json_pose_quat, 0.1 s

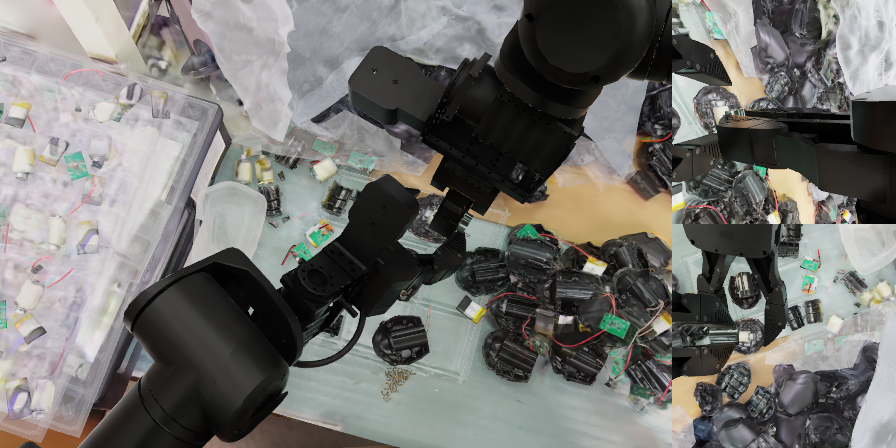R 398 -94 69, 0 0 -100, 82 -58 0, 20. L 406 -78 20, 53 -56 -64, -72 -69 0, 62. Camera 175 44 750, 30 -1 -95, -4 -100 0
{"right": {"position": [0.398, -0.094, 0.069], "rotation": [0.000, -0.888, -0.459, -0.002], "gripper": 0.020}, "left": {"position": [0.406, -0.078, 0.020], "rotation": [0.167, 0.833, -0.356, 0.389], "gripper": 0.062}}

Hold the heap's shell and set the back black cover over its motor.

{"right": {"gripper": 0.000}, "left": {"position": [0.405, -0.080, 0.020], "rotation": [0.167, 0.833, -0.357, 0.389], "gripper": 0.055}}
